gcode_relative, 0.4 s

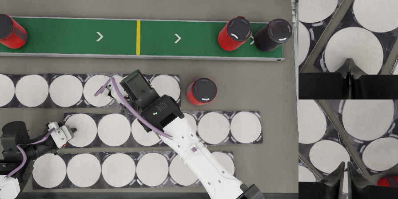R 354 -19 88, 15 29 -94, 88 -48 -1, 7. L 284 207 21, 43 -72 -55, -86 -51 0, 0. Camera 303 -12 878, 10 -3 -99, 1 -100 3

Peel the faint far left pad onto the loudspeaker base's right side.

T1 G91 G1 X-15.3 Y32.0 Z-28.8 A-0.5 B1.3 C-7.8 S5.8
T2 G91 G1 X0.0 Y-0.7 Z0.5 A-0.3 B0.0 C0.0 S0.0
